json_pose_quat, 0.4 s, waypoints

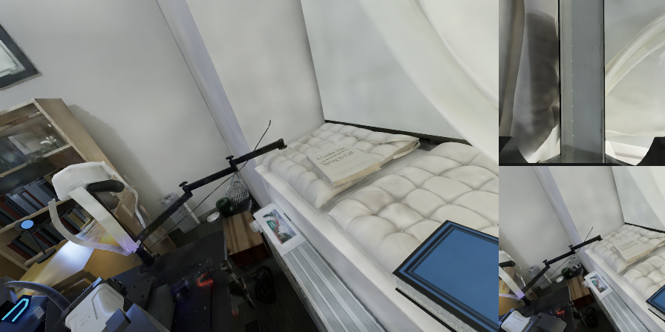R 576 -304 109, 82 57 0, -2 3 100, 43. Camera 392 -276 446, -1 90 -43, 91 -17 -37
{"arm": {"position": [0.576, -0.304, 0.109], "rotation": [0.338, 0.318, 0.633, 0.620], "gripper": 0.043}}

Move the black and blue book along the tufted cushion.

{"arm": {"position": [0.571, -0.300, 0.075], "rotation": [0.312, 0.338, 0.631, 0.625], "gripper": 0.000}}
